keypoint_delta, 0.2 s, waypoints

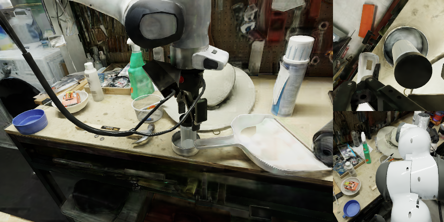R 35 344 450, -2 100 -1, -35 0 94, 87. Camera 441, -4 56 83, 100 8 0

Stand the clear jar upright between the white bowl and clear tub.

R498503499485502563526500446
